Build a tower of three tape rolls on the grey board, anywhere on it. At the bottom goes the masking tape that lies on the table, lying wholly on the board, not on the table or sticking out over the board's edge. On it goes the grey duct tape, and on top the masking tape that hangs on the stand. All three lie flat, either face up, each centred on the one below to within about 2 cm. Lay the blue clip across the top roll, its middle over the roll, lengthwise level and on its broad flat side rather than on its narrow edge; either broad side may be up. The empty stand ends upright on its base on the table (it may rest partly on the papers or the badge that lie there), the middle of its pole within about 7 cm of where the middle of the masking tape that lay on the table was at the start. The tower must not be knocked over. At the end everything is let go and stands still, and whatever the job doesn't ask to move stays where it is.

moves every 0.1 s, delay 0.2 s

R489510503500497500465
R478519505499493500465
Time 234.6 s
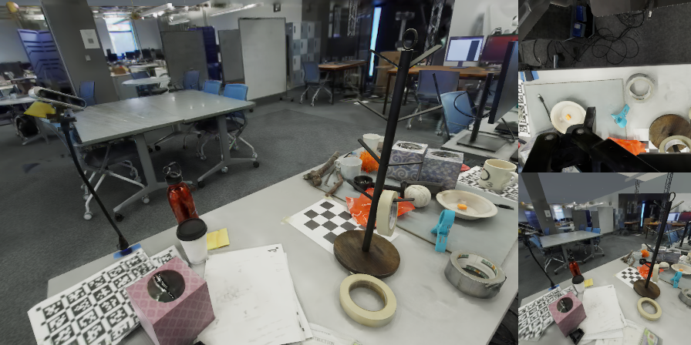C527 R650514333509599507416512448087e684457217

R471525507499491500468
R464530508499489501477
R462532509499488501486
R461533509499487501495
R470526507499489501500
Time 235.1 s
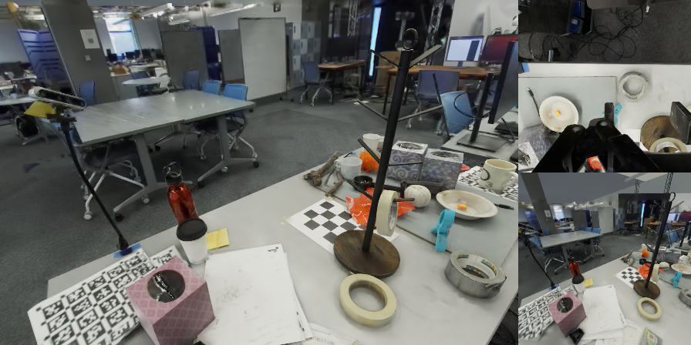C527 R639523336509599507421512439051e683456221

R470526507499489502500
R468526508499489502500
R464529508499488502500
R470524506499490502500
R469527506499489501500
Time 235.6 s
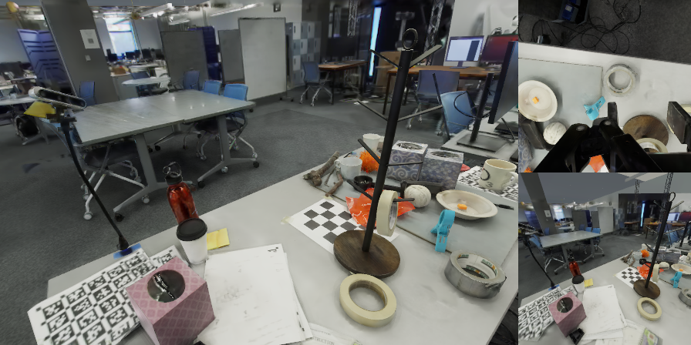C527 R629532338508599507429510431052e680454227

R468528507499489502500
R464531507499487502500
R470526505499490502500
R470528505499489501500
R469529505499489501500
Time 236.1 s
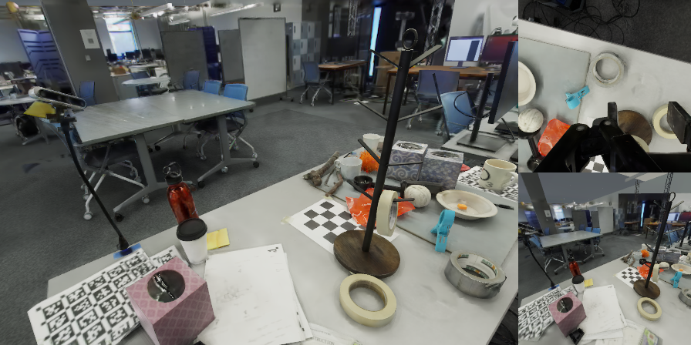C527 R617543340507600506438509422052e674452236

R465532505499488502500
R471527503499490502500
R471529503498489502500
R470530503498489502500
R466533503498487502500
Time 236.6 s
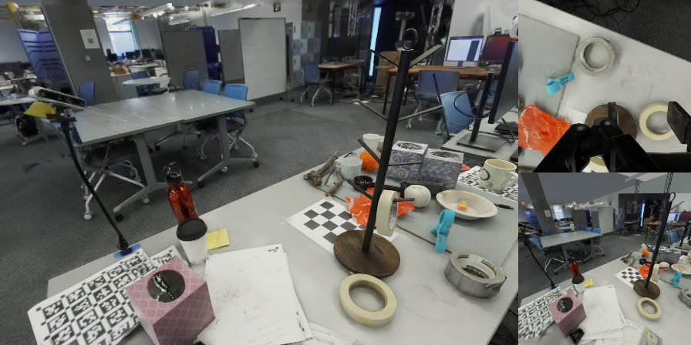C527 R607554341506600506448508415052e668451243

R472527503499490501500
R471529503499489501500
R469530503499489501500
R466532504499488502500
R471526504499490502500
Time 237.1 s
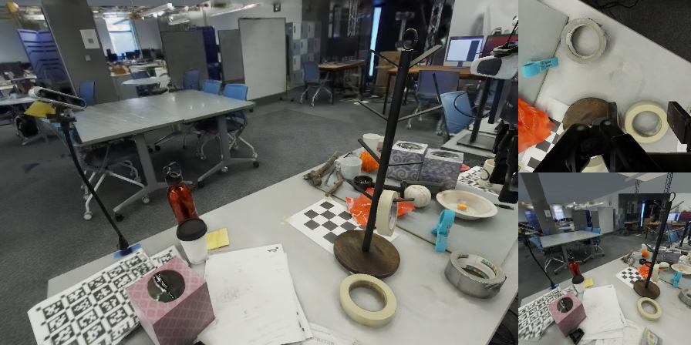C527 R598564341505600505458507409052e661451250

R471528504499490501500
R470530503499489501500
R466533503498487502500
R471528502498490502500
R471530502499490502500
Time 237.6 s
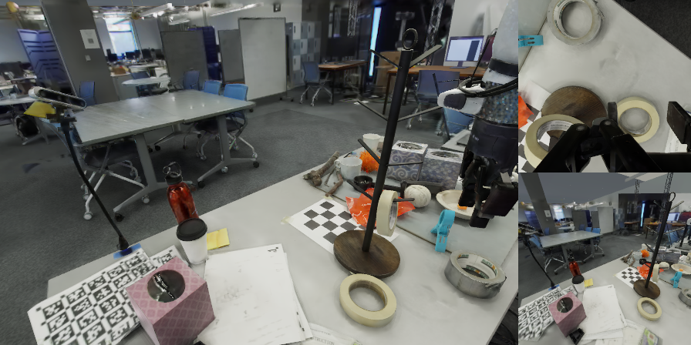C527 R589576340504600504470505405052e653453257

R470531502499489501500
R467535501499488501500
R472529501499490501500
R471531501499490502500
R471533501499489502500
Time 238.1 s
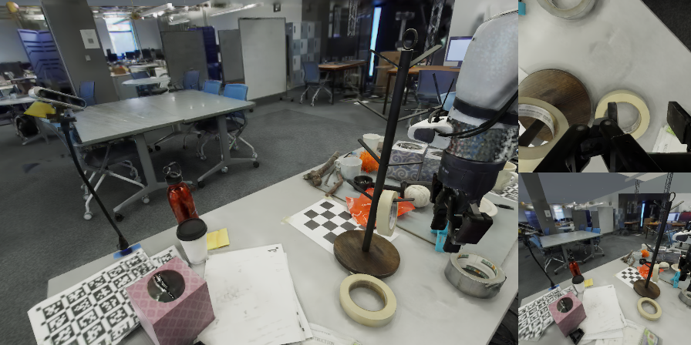C527 R579589339503600503483504402052e643457264

R469536500498488502500
R474530500499490502500
R473532499499490502500
R472533499499489502500
R470535497499488502500
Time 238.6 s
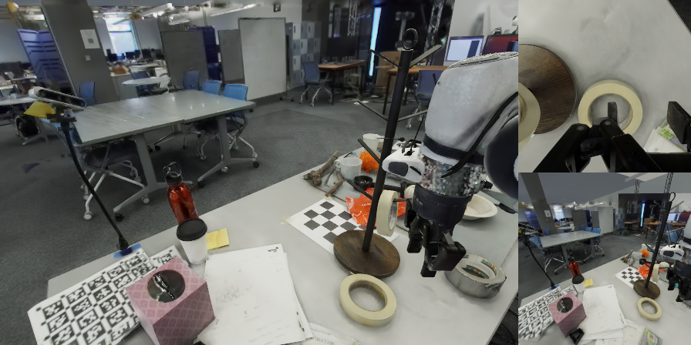C527 R572600337502600502494502400052e635462270

R473530498499490501500
R475528499499491501500
R478524501499492501500
R480521502499493502500
R483518502500494502500
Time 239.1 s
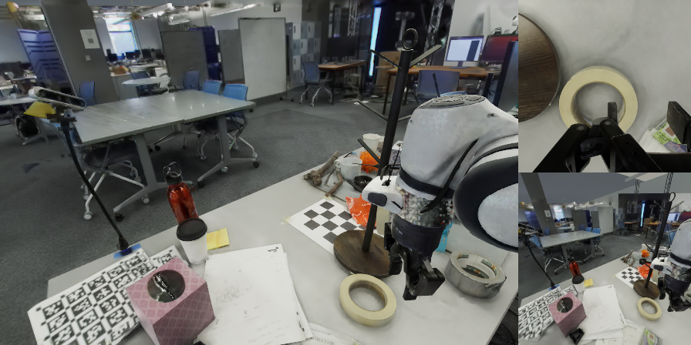C527 R564611335502600501505501400052e628467275

R485515502500495502500
R487512501500495502500
R488509502500496501500
R488508502500496501500
R489507502500496501500
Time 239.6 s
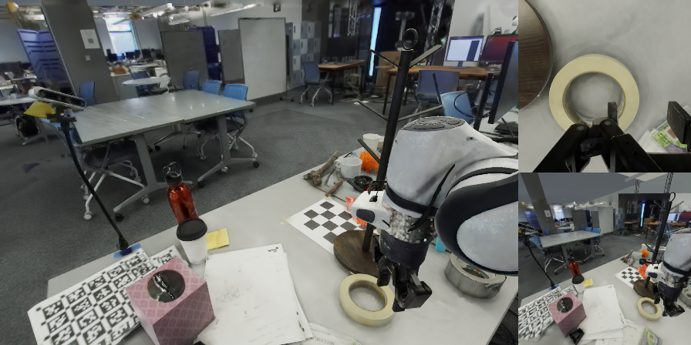C527 R560618334501600500511500401052e624472279

R489508501500496501500
R491506502500496501500
R492504502500497501500
R494501503
R495500503
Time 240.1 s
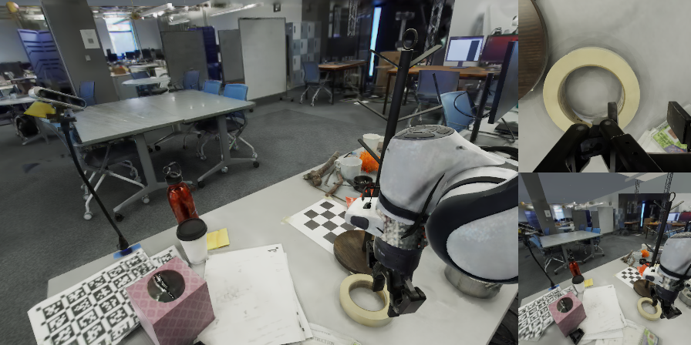C527 R559620334501600499513499401052e622473280

R495499503
R496499502
R496499502
R497500501
hold
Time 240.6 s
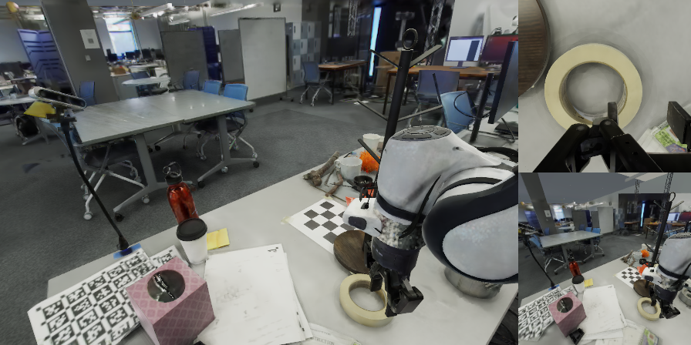C527 R558620334501600500514500401052e622474280

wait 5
R501509499
R502518499
R502519499
R502522499
R502520500
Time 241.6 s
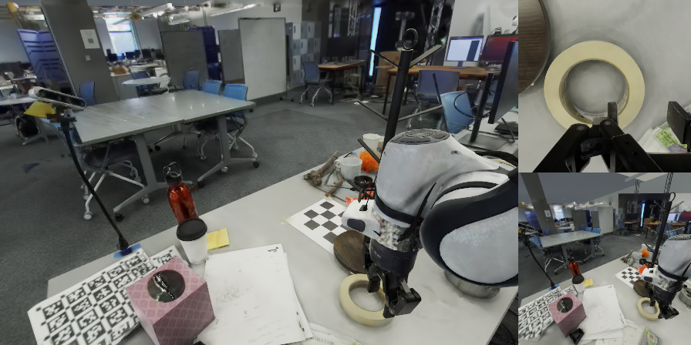C527 R557623334500600500515500401052e621475281

R501518500
R500516501
R500511501
R500510502
R500509502
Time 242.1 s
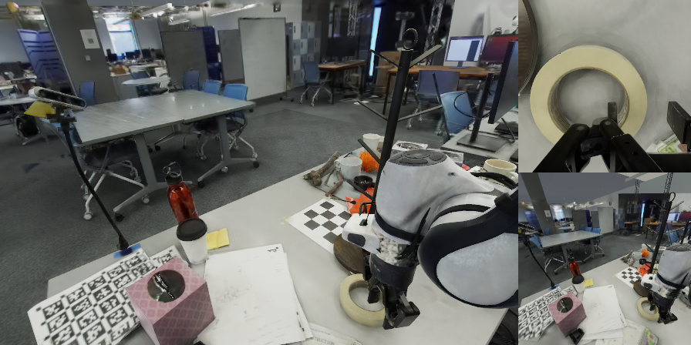C527 R558630333500600499515499401052e618479283

R500508502
R500508502
R500508501
R500506501
R501504501
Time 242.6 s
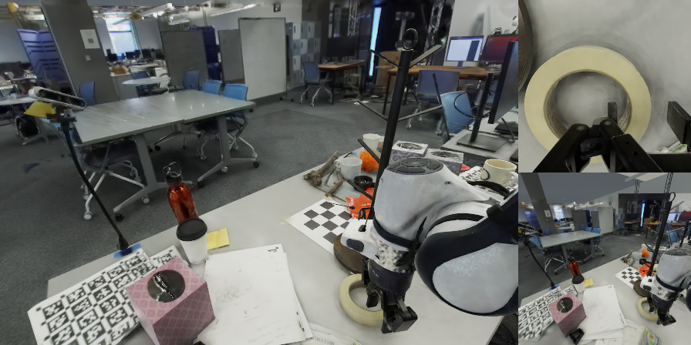C527 R558633334500600499515499401052e617481284

R501502501
R501501501
hold
hold
R501500501501500500460
R501500501501500500460
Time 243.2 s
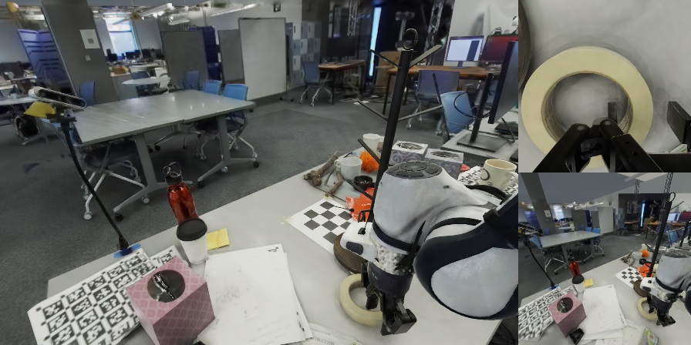C527 R558634334500600499515499401052e616482285

R501500501501500500460
R501501501500500500461
R502500500500500500470
R502500500500500500478
R502500500500500500478
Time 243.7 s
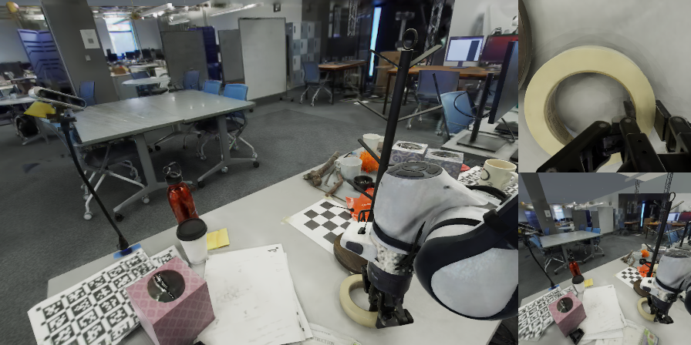C527 R557634334500600500515500401022e616482285

R502500500500500500478
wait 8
R501492499
R501483499
R504465499
R508447498
R521444497500502499490
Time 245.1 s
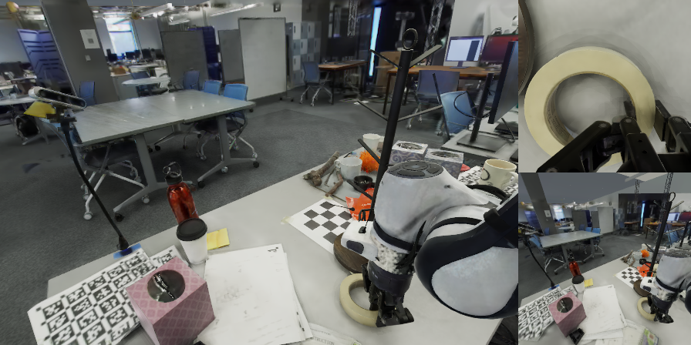C527 R558633335499600500514500401022e618480284

R535447496499503499490
R546456495499504499490
R553467494499505499490
R554474494499505499490
R553478494499505499490
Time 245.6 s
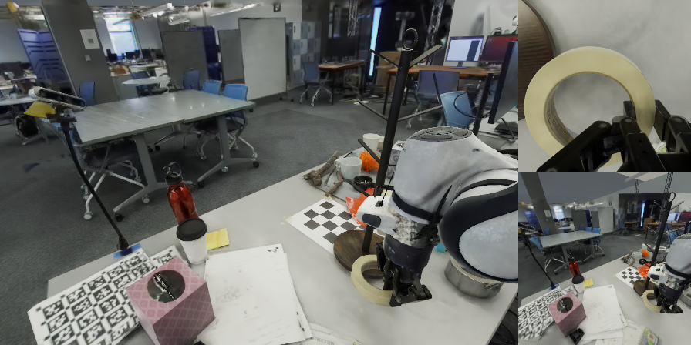C527 R568619337499600501510501400022e626471281

R538482495499503500490
R536482496500503501490
R537482498500504501490
R542481499501505502490
R533482499501504502490
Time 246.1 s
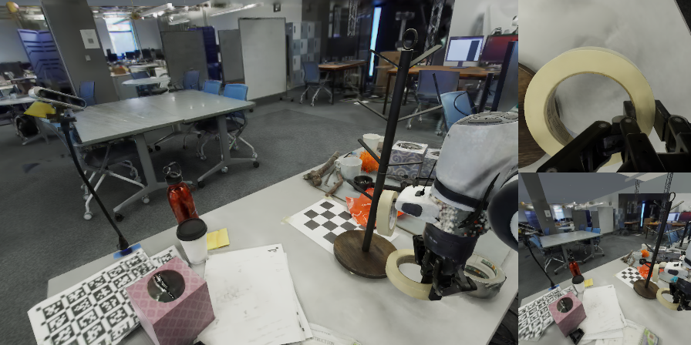C527 R586616337502600500504499400022e635465278

R535482499501504502490
R537481499500504502490
R542481499500505502490
R532482500500504502490
R534482500501504502490
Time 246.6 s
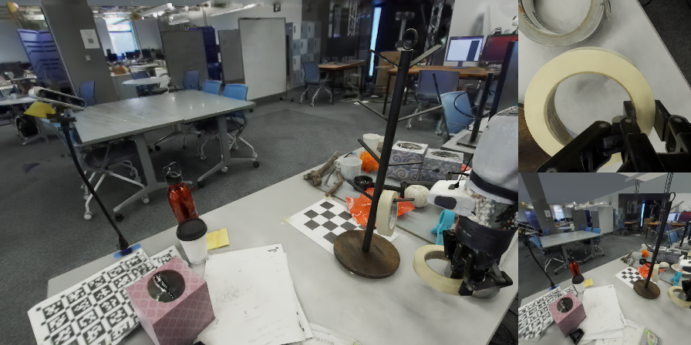C527 R601614337502600499498499400022e641461275

R535481500501504503490
R540481500501505503490
R532483500501504503490
R534482501501504502490
R535483502501505502490
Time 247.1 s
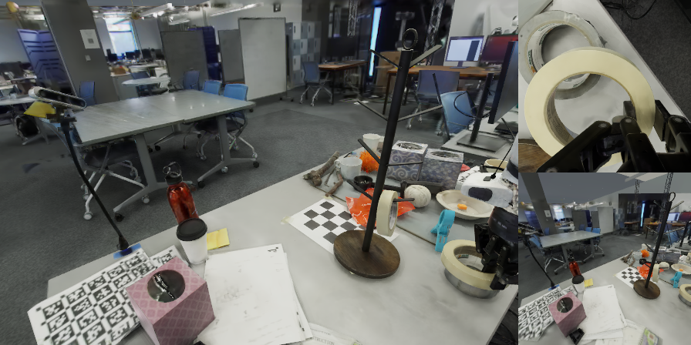C527 R614612338502600499493499400022e647459273

R540482503501505502490
R531484503501504502490
R532485508501505502490
R533486512501505502490
R538488516501506502490
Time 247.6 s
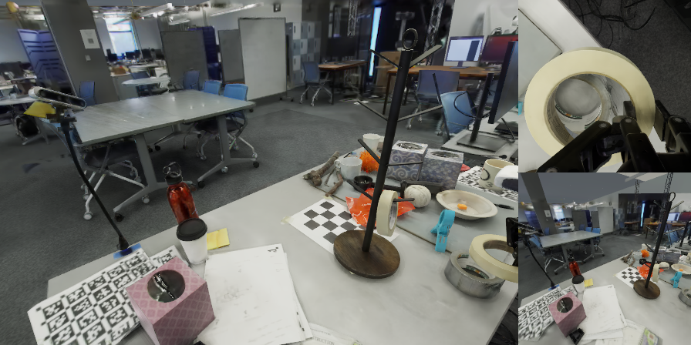C527 R628610339502600499487499401022e652457270

R529489513501505502490
R524492521501506502490
R519495529501507503490
R519499539501508503490
R514500535500506502490
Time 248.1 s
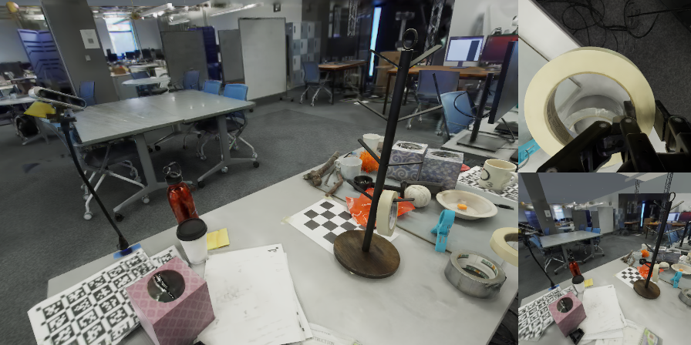C527 R641609345501600500479500402022e655457272

R509506540500506501490
R502511544499506501490
R498514551499506501490
R496511542499505501490
R493513544498504501490
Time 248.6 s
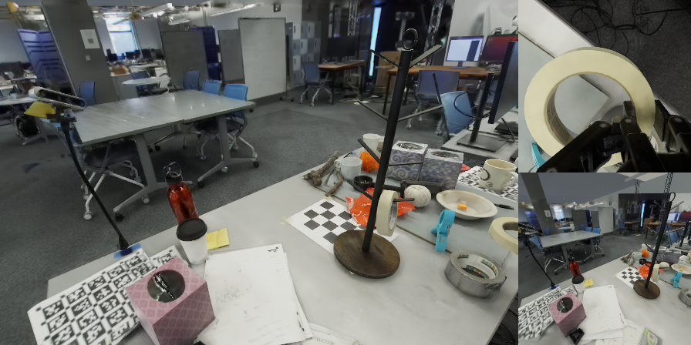C527 R645611358501600502471502404022e654461279

R489514545498505501490
R486514547498505501490
R486512541498505502490
R486516533498505502490
R488517526498504502490
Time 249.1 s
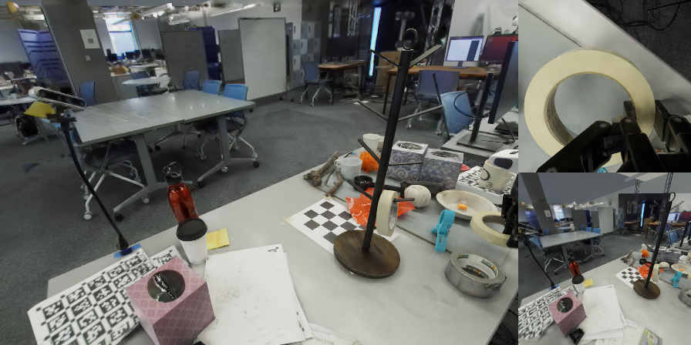C527 R644616370502600502468502405022e651467289

R489517521498504502490
R489515518498504502490
R490512517499504502490
R490509516499503502490
R490507515500503502490
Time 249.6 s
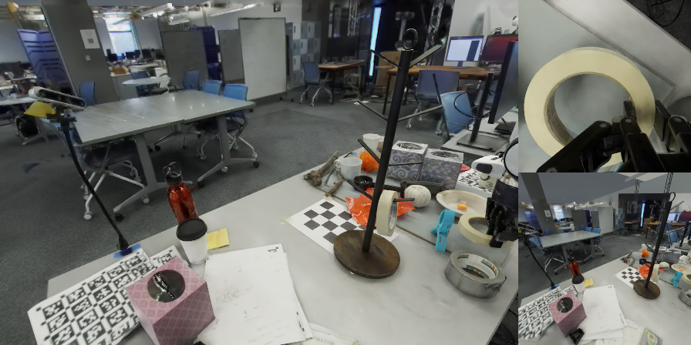C527 R643623375501600500466501406022e649473296

R490506514500503502490
R490505514500503502490
R490505514500503502490
R491503512500503502490
R491500511500503502490
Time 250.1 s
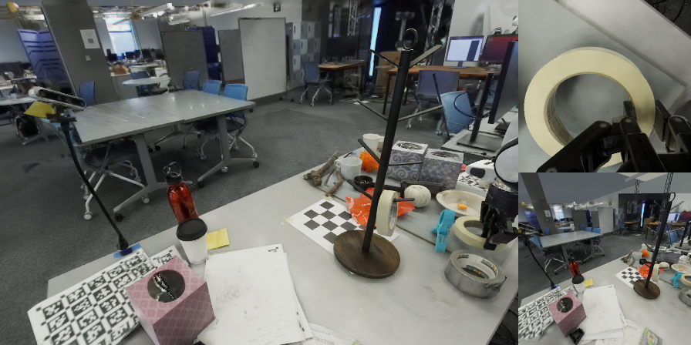C527 R642627377501600500466500406022e648476299

R491498509500503501490
R491497509501503502490
R491496508500503502490
R491496508500503502490
R493497507
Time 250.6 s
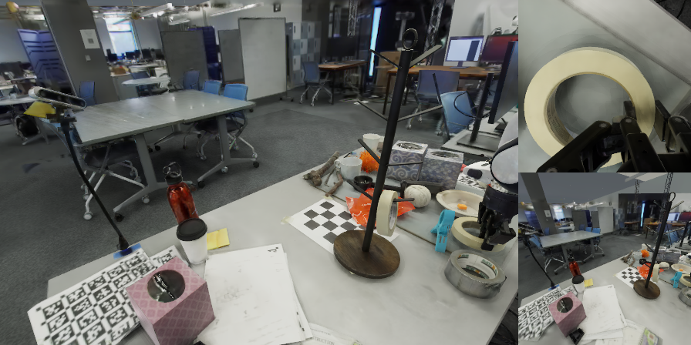C527 R642627378501600500465500406022e648477300

R495499504
R498500501
hold
hold
hold
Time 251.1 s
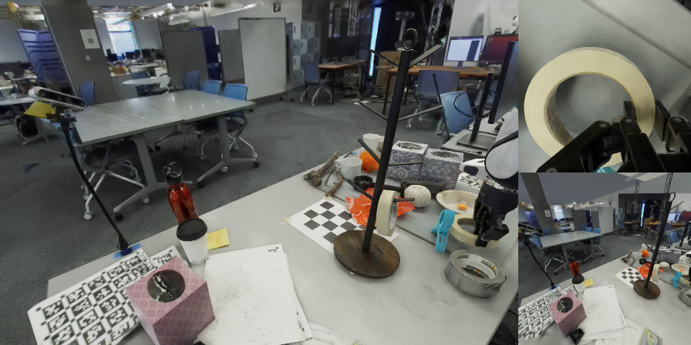C527 R640627380500600500463500407022e647477300

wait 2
R501505499
R501510500
R501513500
R501515501
R500513503
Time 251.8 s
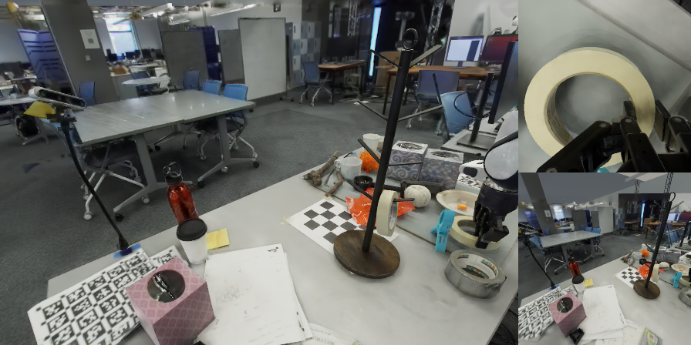C527 R640628379500600499463499407022e647478301

R500510504
R500506505
R500504505
R500502505
R500502505
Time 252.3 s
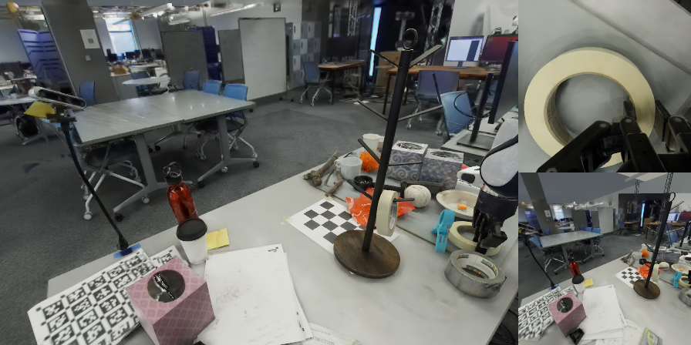C527 R640632379500600497462498407022e647480303

R500502504
R500502504
R501502503502499501519
R501501502501499500519
R501501500501499500519
R500500499500499500512
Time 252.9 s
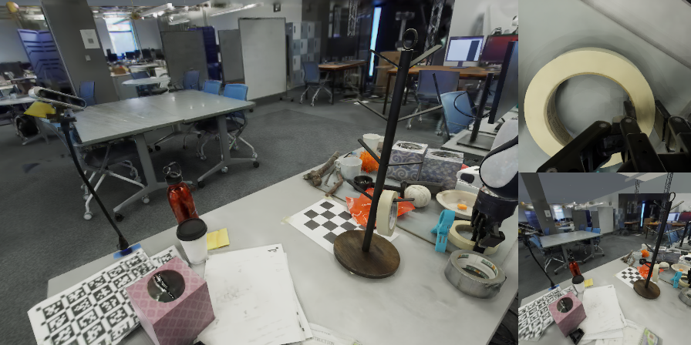C527 R640632380500600499462499407029e647481303

hold
R500501498
R501501498
R501500498
hold
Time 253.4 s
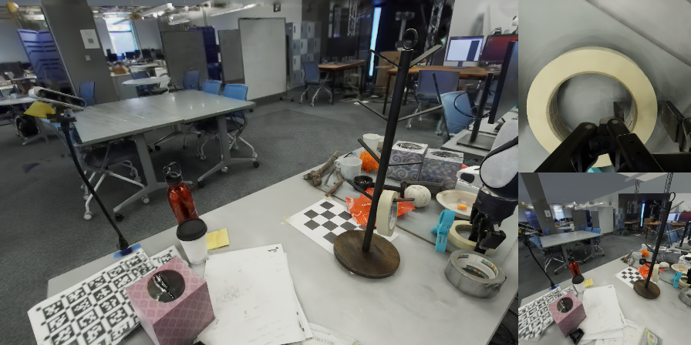C527 R640632380500600500463500407041e647480303

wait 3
R501484499
R500469498
R499446501500502500511
R498426502499504500511
R492415506499510499508
R487413510499517498500
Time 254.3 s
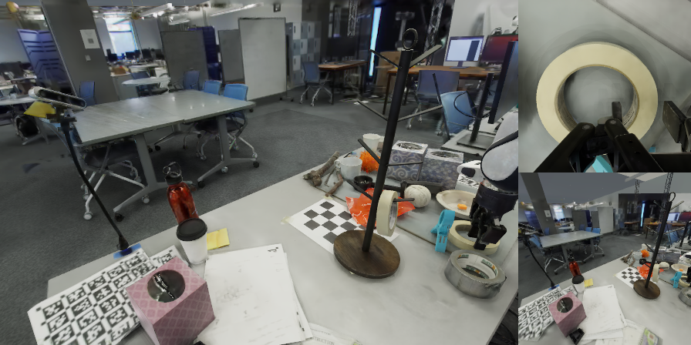C527 R640624383498600501462500407052e648477299

R482432501499523498500
R480453492499526497500
R484486477498525497500
R489509466498522497500
R494523459498519497500
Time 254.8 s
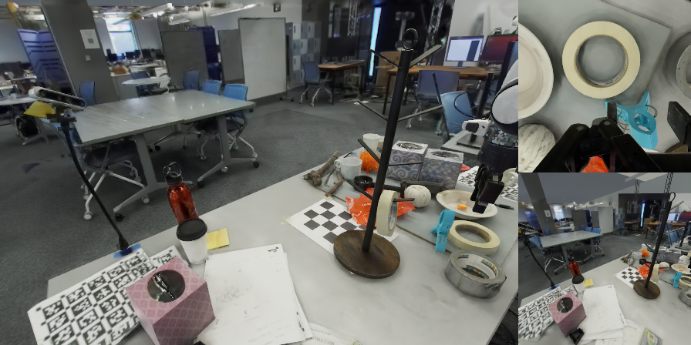C527 R633601384497600501441499419052e649467289

R498519468500515497500
R499516473501512498500
R499512479501510498500
R498510481501509499500
R497509483501509499500
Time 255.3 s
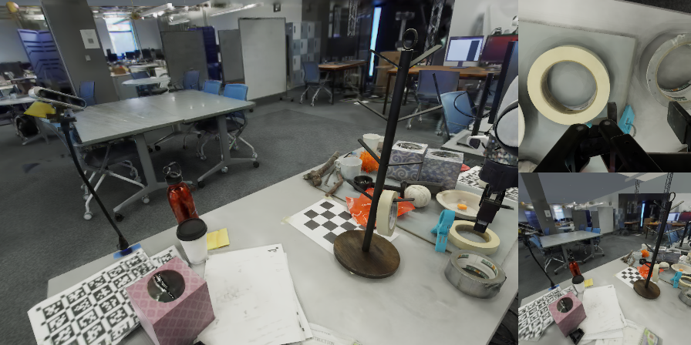C527 R632610372499600499429499430052e647466287

R497507486501508499500
R497505488502507499500
R497504490502506499500
R498504491501505499500
R498504492501505499500
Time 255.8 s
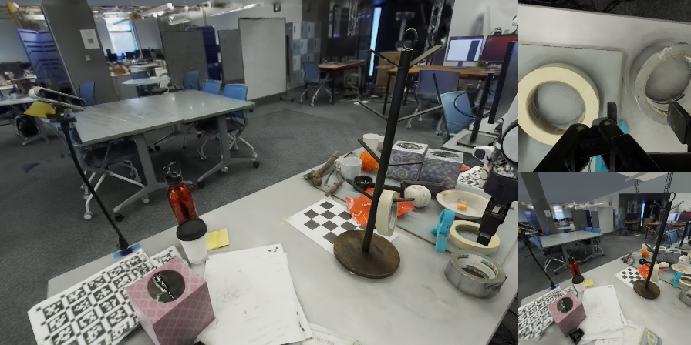C527 R631614368499600499425499434052e646466287

R497504493501505499500
R497503494501505499500
R497501496501504499500
R497500498501504499500
R498499500502503499500
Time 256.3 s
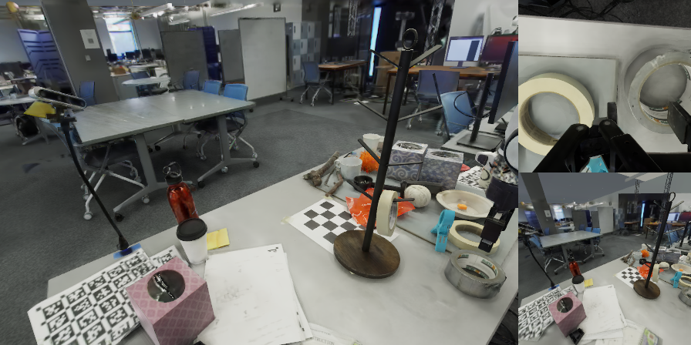C527 R631616365500600499423499436052e645466287

R498499500502503499500
R498499500501503499500
R498499499
hold
hold
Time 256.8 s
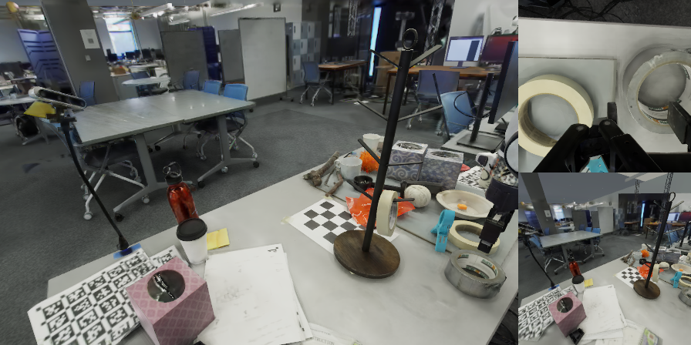C527 R630616365500600500422500438052e645466286

R502499500
R502499500
hold
hold
hold
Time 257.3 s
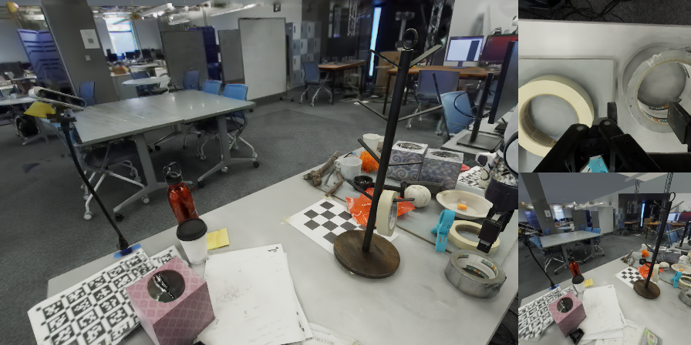C527 R630615365500600500421500438052e644467286

hold
R500509500
R501518500
R501519500
R500524501
R499525502
R499525503
R499523504
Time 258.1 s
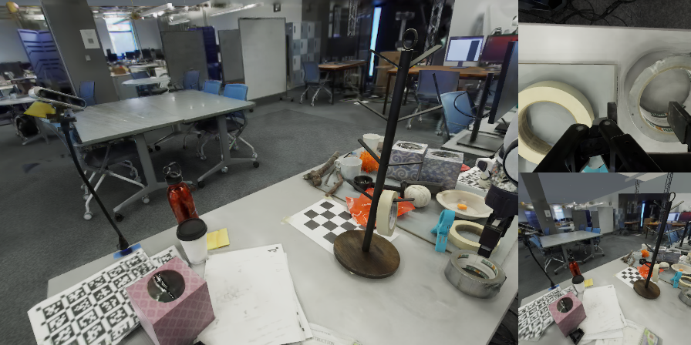C527 R631621364502600500421501439052e643469289

R499518506
R499515507
R498514508
R498514508
R498514508
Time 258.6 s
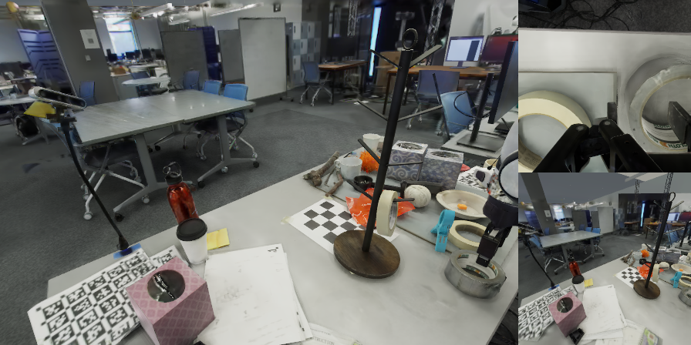C527 R631625363502600500421502439052e642471291

R498514508
R497513508
R497511508
R497509507
R498508507
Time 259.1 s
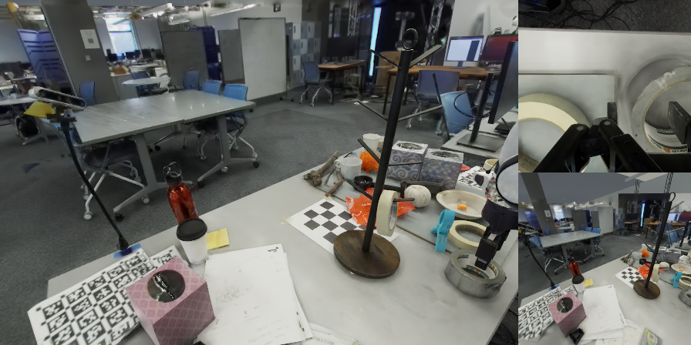C527 R631627364502600500421502439052e641472293

R498507507
R498506507
R498506507500498502460
R498506507500499502460
R499505505500499501460
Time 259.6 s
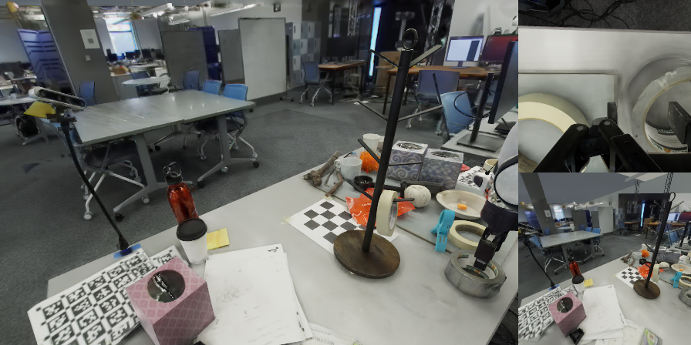C527 R631628364501600500421501438044e641473294

R499503503500500501460
R499501501500500500469
R499499499500500500478
R499498499500500500485
R500498499500500500485
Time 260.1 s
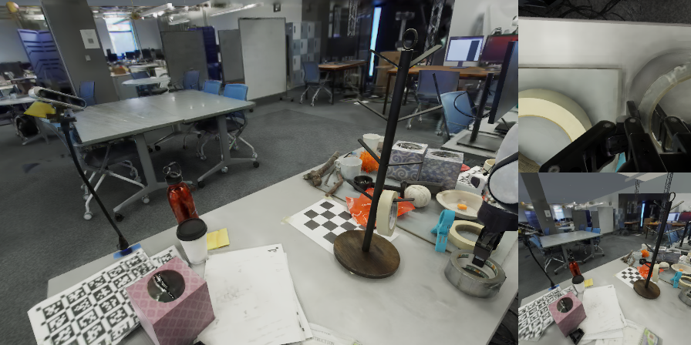C527 R631630366500600500422500438015e642474295

R500499499500500500485
R500499499
R500499499
R500499499
R500499499
R500498499
R500499499
R500499499
R500499499
R500499499
R500499499
R500499499
R500499499
R500499499
R500499499
R500499499
R500499499
R500499499
R500499499
R500499499
R500499499
R500499499
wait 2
R500489500
R500480500
R507463503500502500490
R514450504499505499490
R528453508499509499490
R537461512499513499490
